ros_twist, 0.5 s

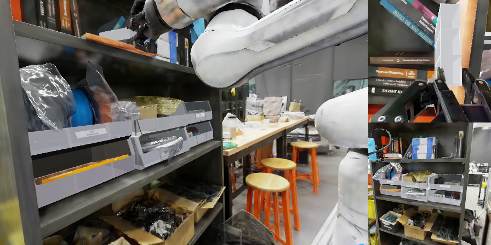R 426 327 806, 100 7 -3, -3 -4 -100, 28. Camera -25 541 624, 76 -64 -11, -65 -76 -5

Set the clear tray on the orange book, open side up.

twist: {linear: {x: 0.000, y: 0.001, z: 0.001}, angular: {x: 0.00, y: -0.01, z: 0.00}}
gripper: {position: 0.000}
